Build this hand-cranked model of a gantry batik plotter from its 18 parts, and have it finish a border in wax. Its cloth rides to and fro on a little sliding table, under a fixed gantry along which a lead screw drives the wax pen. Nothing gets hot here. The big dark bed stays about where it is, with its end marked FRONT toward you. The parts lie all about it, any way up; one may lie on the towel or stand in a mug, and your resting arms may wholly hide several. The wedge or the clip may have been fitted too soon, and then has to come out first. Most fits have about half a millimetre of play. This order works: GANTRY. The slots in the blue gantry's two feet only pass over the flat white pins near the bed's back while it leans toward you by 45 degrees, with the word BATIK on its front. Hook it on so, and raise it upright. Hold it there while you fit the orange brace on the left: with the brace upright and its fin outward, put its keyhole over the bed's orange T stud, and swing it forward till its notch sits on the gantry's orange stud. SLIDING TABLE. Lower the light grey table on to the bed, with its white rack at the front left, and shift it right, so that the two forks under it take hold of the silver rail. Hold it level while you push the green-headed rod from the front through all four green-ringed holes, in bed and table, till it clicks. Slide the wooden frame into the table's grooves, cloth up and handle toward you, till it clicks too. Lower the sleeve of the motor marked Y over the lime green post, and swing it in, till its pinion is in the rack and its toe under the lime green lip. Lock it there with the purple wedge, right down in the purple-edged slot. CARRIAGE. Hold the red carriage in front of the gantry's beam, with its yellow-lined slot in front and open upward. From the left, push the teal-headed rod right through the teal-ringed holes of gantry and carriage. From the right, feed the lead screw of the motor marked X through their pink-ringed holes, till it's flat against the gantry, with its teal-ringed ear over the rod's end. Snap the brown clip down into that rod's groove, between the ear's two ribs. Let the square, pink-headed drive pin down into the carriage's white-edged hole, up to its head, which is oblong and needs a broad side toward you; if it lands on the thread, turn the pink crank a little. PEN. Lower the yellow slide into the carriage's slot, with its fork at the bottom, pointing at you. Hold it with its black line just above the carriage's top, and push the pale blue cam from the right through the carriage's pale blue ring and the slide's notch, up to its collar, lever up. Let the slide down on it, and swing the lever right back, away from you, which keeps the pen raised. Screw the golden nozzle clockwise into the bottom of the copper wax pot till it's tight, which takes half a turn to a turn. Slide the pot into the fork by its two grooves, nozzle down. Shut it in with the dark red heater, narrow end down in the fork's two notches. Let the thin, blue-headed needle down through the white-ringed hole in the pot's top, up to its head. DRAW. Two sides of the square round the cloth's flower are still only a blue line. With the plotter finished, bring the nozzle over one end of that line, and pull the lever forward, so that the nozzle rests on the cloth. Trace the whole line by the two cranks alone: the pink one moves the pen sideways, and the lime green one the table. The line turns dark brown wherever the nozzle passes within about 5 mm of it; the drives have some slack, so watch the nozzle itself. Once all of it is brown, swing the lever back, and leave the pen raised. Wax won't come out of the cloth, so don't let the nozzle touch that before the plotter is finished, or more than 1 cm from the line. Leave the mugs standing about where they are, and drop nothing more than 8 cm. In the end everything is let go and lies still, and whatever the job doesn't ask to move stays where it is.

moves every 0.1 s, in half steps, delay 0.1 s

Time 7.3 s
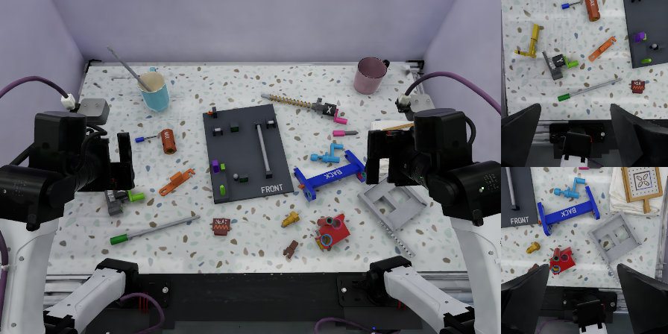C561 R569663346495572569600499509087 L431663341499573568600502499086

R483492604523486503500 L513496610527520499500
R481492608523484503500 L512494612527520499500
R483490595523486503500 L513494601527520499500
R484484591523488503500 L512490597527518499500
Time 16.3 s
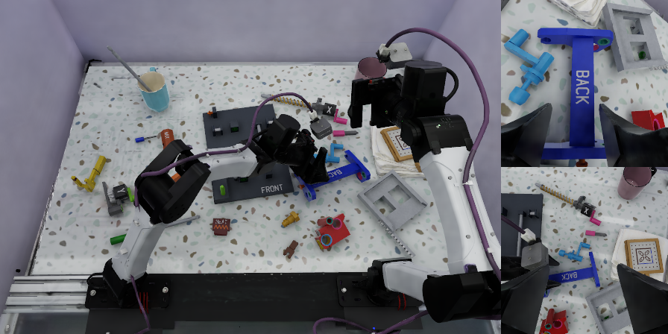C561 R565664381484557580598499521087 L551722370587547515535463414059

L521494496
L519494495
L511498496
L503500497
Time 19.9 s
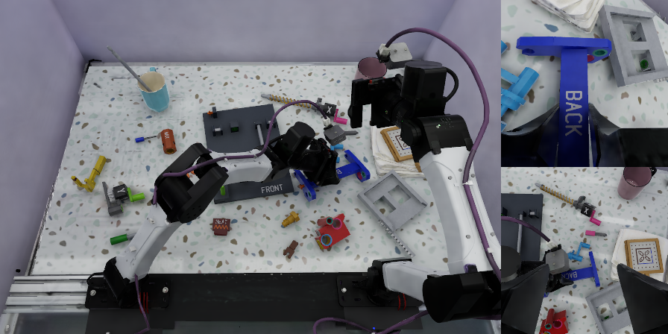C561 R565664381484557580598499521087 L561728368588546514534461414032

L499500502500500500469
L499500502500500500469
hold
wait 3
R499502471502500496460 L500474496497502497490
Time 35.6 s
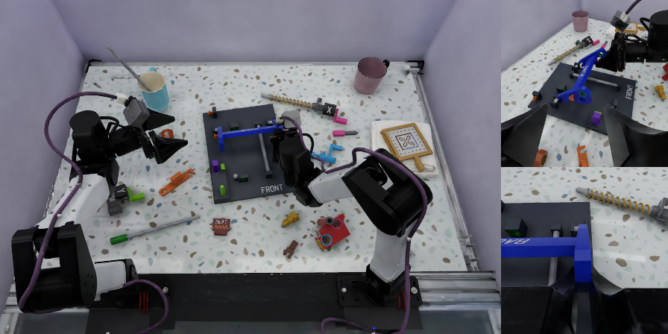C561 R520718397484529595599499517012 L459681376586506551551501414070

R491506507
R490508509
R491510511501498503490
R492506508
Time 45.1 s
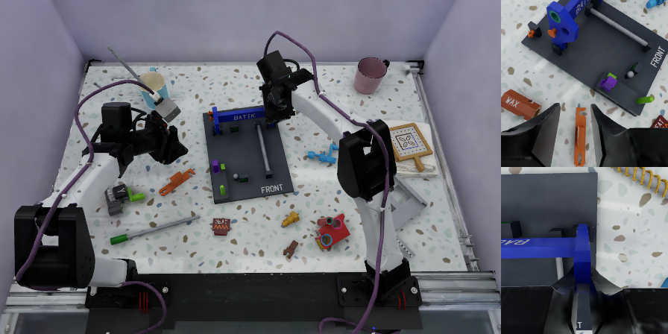C561 R516717410491588546599501517012 L456707379563557553569491428037

L471550457471506553500
L466538457473510552500
L466528457475512548500
L472518464481512540500
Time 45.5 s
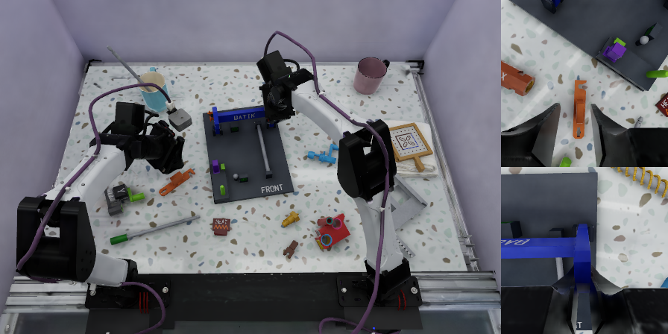C561 R516717410491588546599501517012 L451715372547579540568497427037

L483514475488510528500
L491514485493508517500
L497512492497506512500
L502512496499506508500
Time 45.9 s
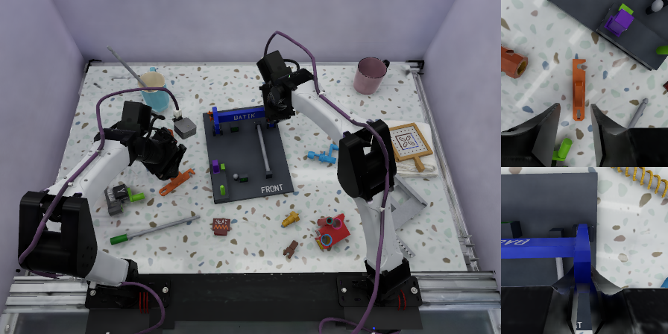C561 R516717410491588546599501517012 L449718369540585535567499426037

L504514495498506506500
L505516493498506504500
L503520493498506504500
L505514493499506502500
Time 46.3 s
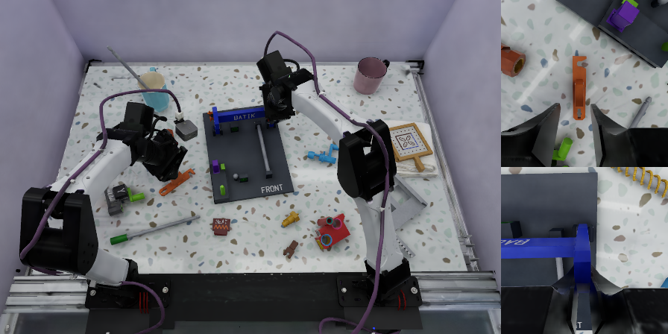C561 R516717410491588546599501517012 L449720368539586533567498425037

L506506501502506501500
L508500506504506502500
L508498506504506502500
L509498504504506502500
L509498504504506500500
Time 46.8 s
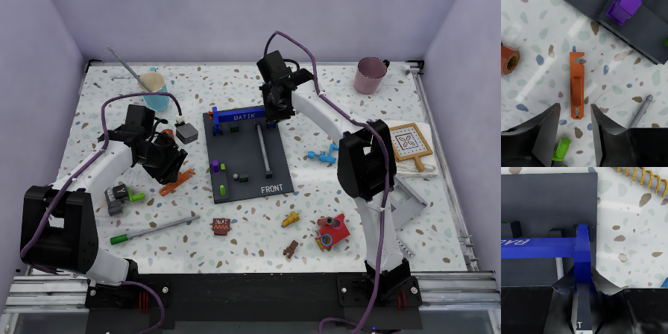C561 R516717410491588546599501517012 L449722367538587532566498425037

L507496505504504500500
L505498504
hold
hold
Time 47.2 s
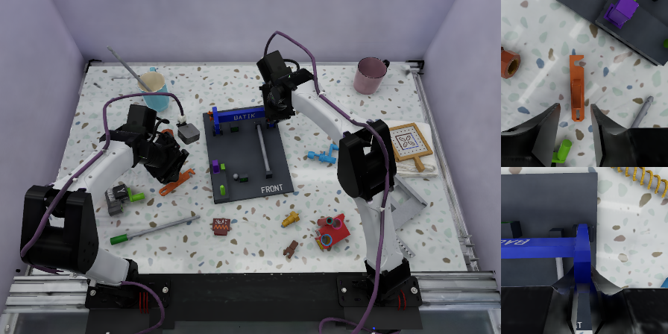C561 R516717410491588546599501517012 L450721368539586532565500424037

hold
hold
hold
L502514505502498501500
L506526511504496502500
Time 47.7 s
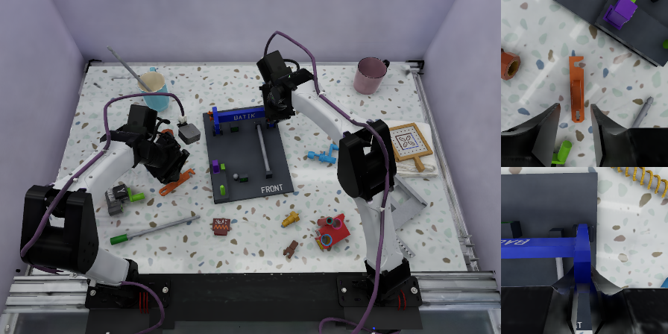C561 R516717410491588546599501517012 L450722368539586533564500424037

L509530515504496500500
L506532511
L502526510500494500500
L502522505498494499500
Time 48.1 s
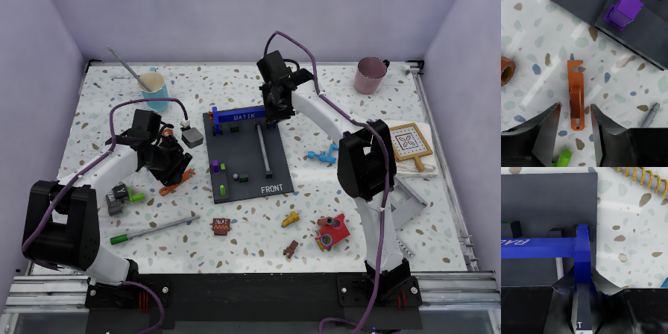C561 R516717410491588546599501517012 L451727369538586534564502423037

L503520503497494501500
L502522501496494500500
L501522498496494500500
L501520498496494500500
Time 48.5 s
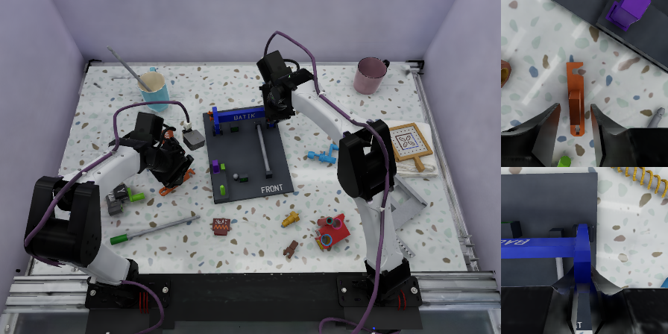C561 R516717410491588546599501517012 L451729369538587533564502423037

L500514500
L499508502498498499500
L499506502
L499504502
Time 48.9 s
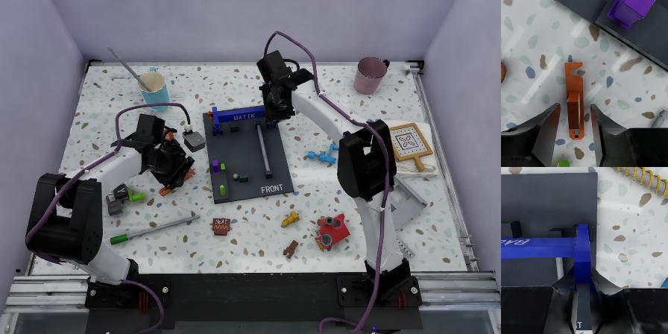C561 R516717410491588546599501517012 L451731369537587533564502423037

L498504499
L498504499
L498504499
hold
hold
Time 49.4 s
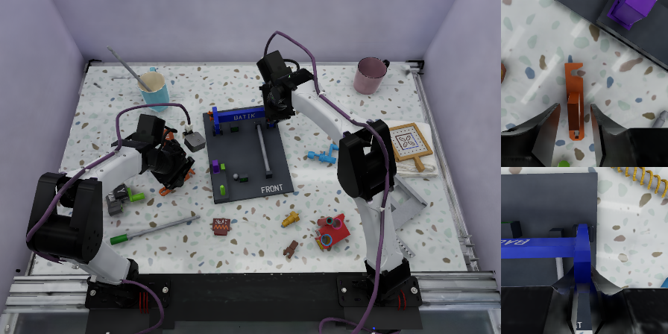C561 R516717410491588546599501517012 L451731369537587532564501423037

hold
hold
L503500499500498500463
L503498499500500500463
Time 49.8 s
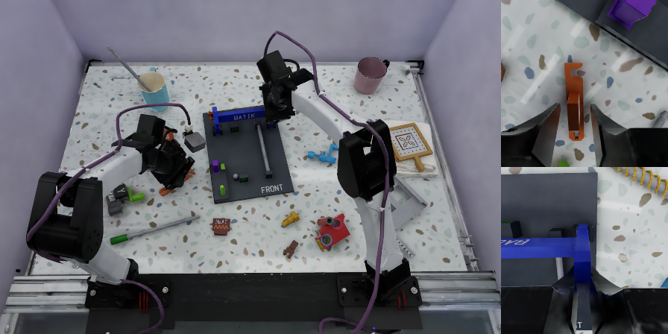C561 R516717410491588546599501517012 L451731369537587532564501423025

L500500500500500500475
L498498499500500500490
L500498500500500500489
L501498498500500500489
L500500500
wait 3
L502460494500506500490
L504422486498512499490
L507416459499522497490
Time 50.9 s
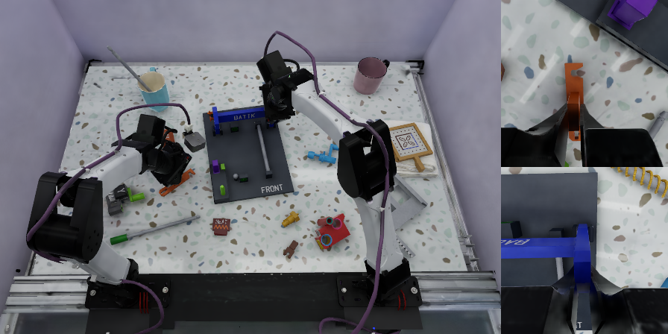C561 R516717410491588546599501517012 L451730367537588530564499423012

L512420438502532496490
L514448412500538496490
L515474395496546498490
L517492385494550499490
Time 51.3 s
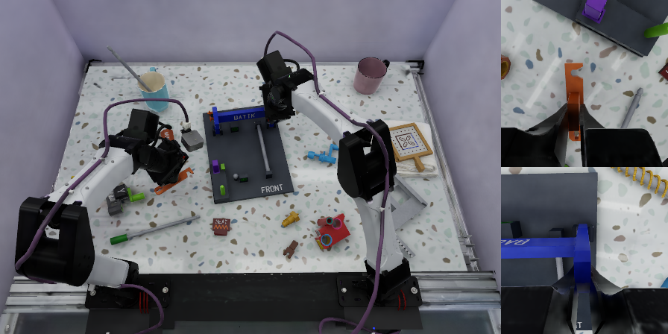C561 R516717410491588546599501517012 L452719360542586529555501416012

L516496404494546499490
L515496406498546499490
L515500406499548497490
L513504414499542497490
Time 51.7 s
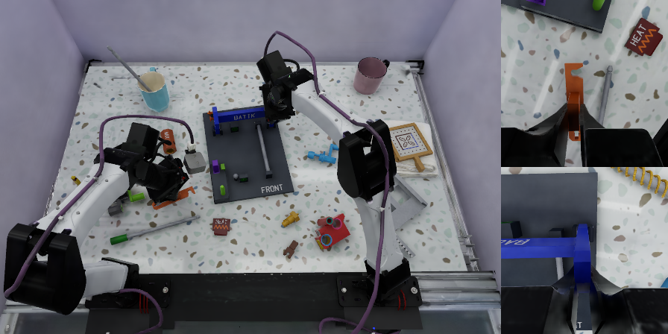C561 R516717410491588546599501517012 L453719347546587519537500407012

L516508413502544496490
L516510418503544497490
L516514424503542499490
L513516436501536498490
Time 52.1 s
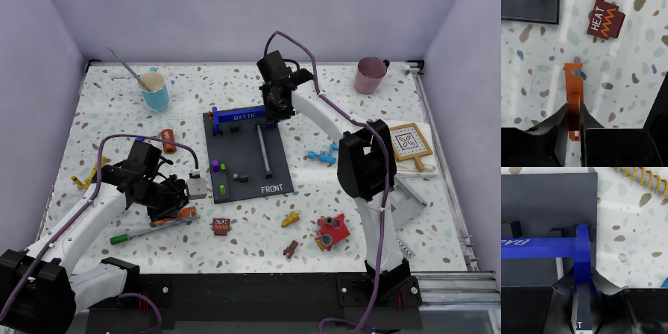C561 R516717410491588546599501517012 L455721335549586512520502402012

L509520449498528499490
L507524455496524498490
L506520461498520499490
L507514468499518497490
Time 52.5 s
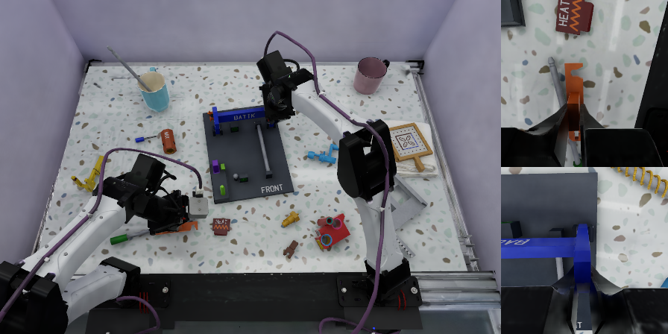C561 R516717410491588546599501517012 L455724329549587507510502401012

L509510474499516497490
L508508477499516497490
L510510478501516498490
L510510478501516498490
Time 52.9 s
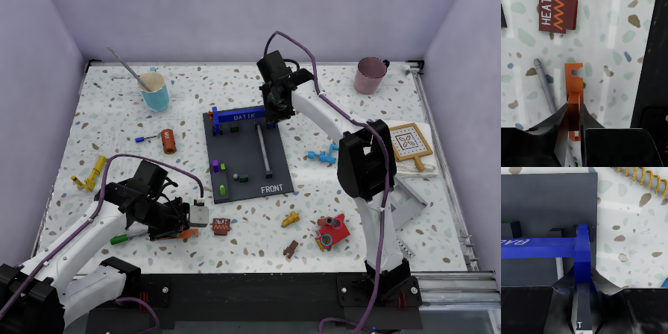C561 R516717410491588546599501517012 L456726326549587504506501400012

L508508482501514498490
L507502490502510496490
L506500496502508496490
L506498496502508496490
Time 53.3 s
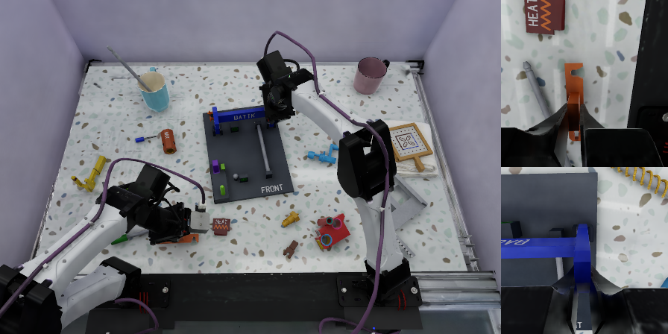C561 R516717410491588546599501517012 L456727324549587502503501400012

L506498496502508496490
L506498496502508496490
L504498495502506496490
L504498495
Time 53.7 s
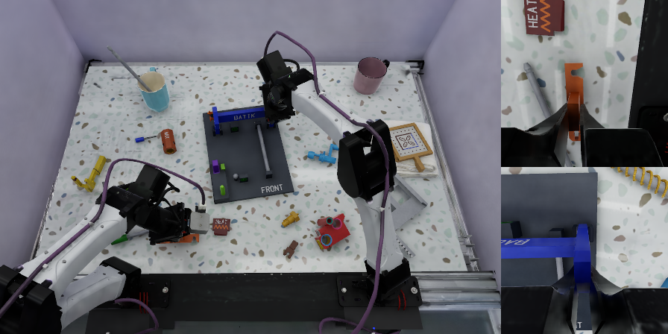C561 R516717410491588546599501517012 L456727324550587502501501400012

L502500496
hold
hold
hold
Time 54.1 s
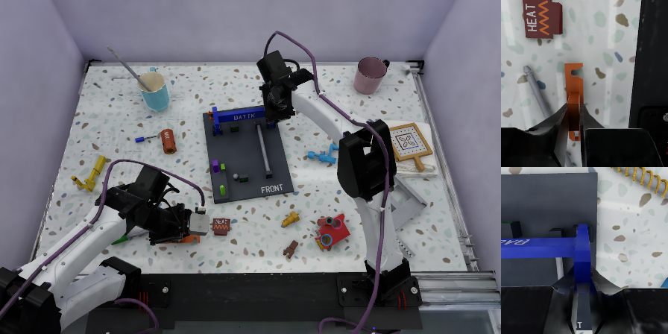C561 R516717410491588546599501517012 L457727324551586502500502400012

hold
L499510502
L500518504496498498490
L499520506
L501518507
L499518506499496497490
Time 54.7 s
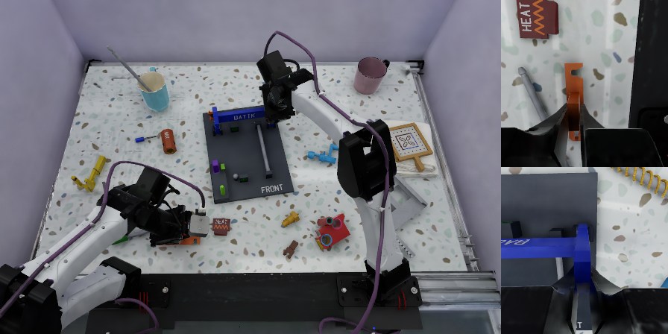C561 R516717410491588546599501517012 L457729323551586499499500400012

L498516506
L498512506
L499506506
L501502507505500498490
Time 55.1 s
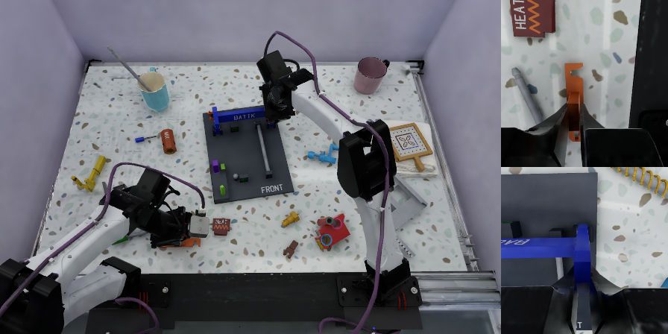C561 R516717410491588546599501517012 L457731323552585499500499400012

L501500507
L501500507
L500500509
L500500509
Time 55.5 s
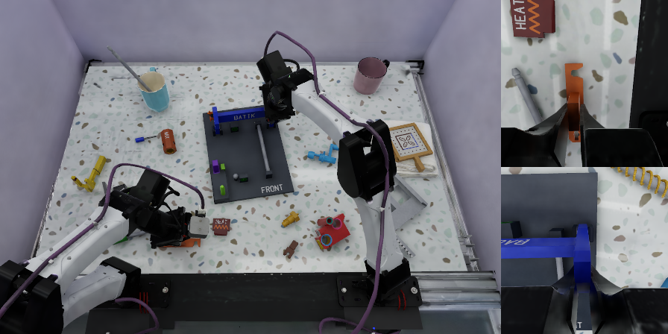C561 R516717410491588546599501517012 L457731323552585499500499400012

L500500509
L501500507
L499500506
L500500504
hold
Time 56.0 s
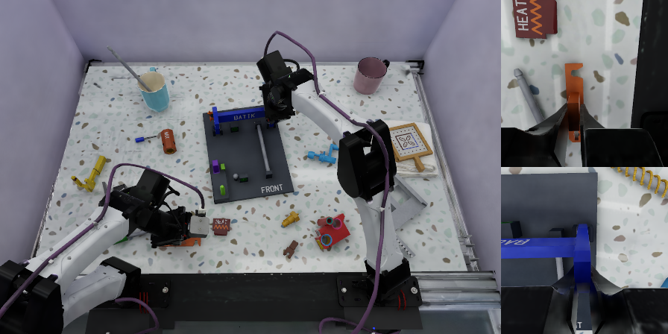C561 R516717410491588546599501517012 L457731323552585500500500400012

hold
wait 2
L499502502500500500526
L498502499500500500526
L498500499500500500524
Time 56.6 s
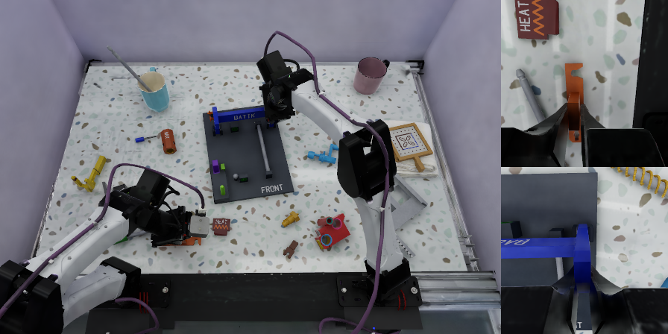C561 R516717410491588546599501517012 L457731324553585501499502400034

L498500495
L498500495
L498498495
L498498495
L494500484492500503500
L490502474489500504500
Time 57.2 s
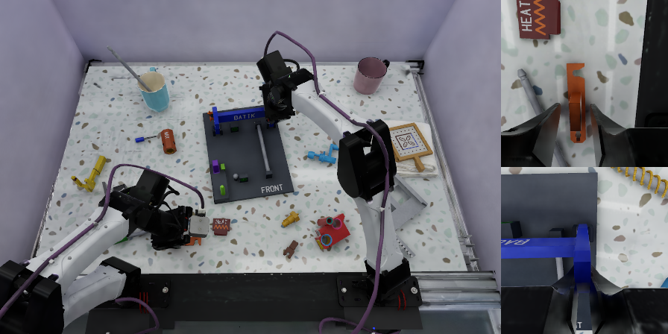C561 R516717410491588546599501517012 L457731324553585501499502400036

L485470485491494507500
L478436499497490507500
L482420512498486519500
L484418517500486530500
